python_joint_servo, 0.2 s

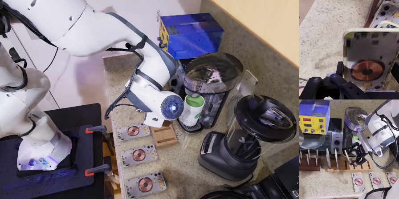R joints -33 6 23 -139 51 121 23, 445 79 131, -4 72 -69, 95 25 21, 76. Camera 324 -455 749, 15 65 -75, 97 -23 0
arm.servo_j([-0.579, 0.110, 0.408, -2.434, 0.882, 2.111, 0.398])
arm.gripper.move(0.076)

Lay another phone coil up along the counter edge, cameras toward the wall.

arm.servo_j([-0.516, -0.133, 0.468, -2.643, 0.758, 2.284, 0.244])
arm.gripper.move(0.036)
